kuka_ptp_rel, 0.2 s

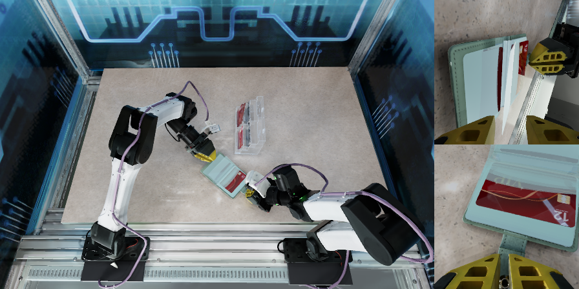R joints 32 74 7 21 -23 -23, 183 -110 16, 33 68 -66, 90 -43 1, 5. L joints -24 138 102 -77 57 25, 294 22 56, -54 -67 -51, -30 -41 86, 25. Camera -169 -12 933, 51 1 -86, 1 -100 -1

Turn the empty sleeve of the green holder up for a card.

R: GRIP(5.0)
L: PTP_REL {A1 -0.06, A2 0.21, A3 0.16, A4 -0.17, A5 0.16, A6 0.18}
L: GRIP(23.7)
